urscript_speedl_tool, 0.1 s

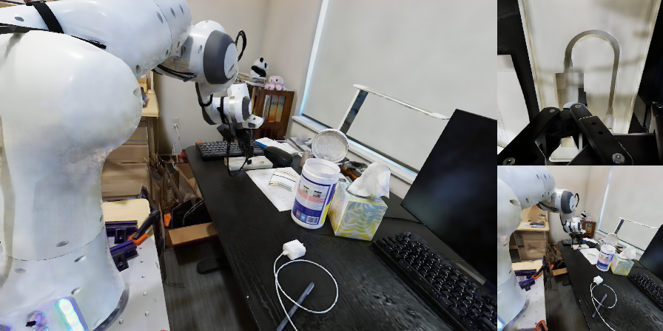R 52 455 1019, 24 97 10, -38 0 92, 49. Camera 472, 6 43 90, 99 -13 0

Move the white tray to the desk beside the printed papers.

speedl(in_tool([-0.008, -0.001, -0.030, 0.00, 0.00, 0.00]), a=5)
rq_move(230)
